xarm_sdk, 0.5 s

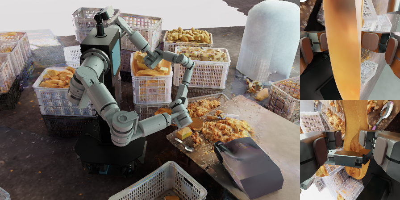R 531 -119 613, 13 69 -71, -28 -66 -70, 53. L 466 -109 518, -22 -67 -71, -21 -67 71, 21. Camera 456 -1499 1675, -9 82 -56, 99 10 0
right.set_servo_cartesian([531.1, -118.7, 613.4, -135.3, 6.3, -17.2])
right.set_gripper_position(442)
left.set_servo_cartesian([466.3, -109.0, 518.4, 134.8, 0.7, -17.6])
left.set_gripper_position(178)

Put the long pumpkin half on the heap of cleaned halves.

right.set_servo_cartesian([531.1, -119.6, 612.4, -135.6, 5.6, -17.2])
right.set_gripper_position(479)
left.set_servo_cartesian([468.7, -116.7, 531.0, 133.9, -0.3, -18.0])
left.set_gripper_position(94)
